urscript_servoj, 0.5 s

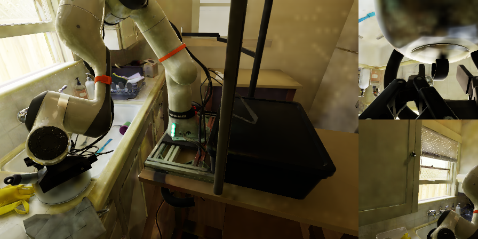R joints 32 30 41 -120 -75 100 146, 343 424 158, 70 -38 -61, 47 88 -1, 44. Camera -247 763 600, 27 -82 -51, -95 -31 0
servoj([0.5658, 0.5269, 0.7132, -2.1005, -1.3036, 1.7486, 2.5476])
rq_move(120)

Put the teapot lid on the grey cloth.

servoj([0.5479, 0.5116, 0.7180, -2.1288, -1.3118, 1.7880, 2.5506])
rq_move(118)
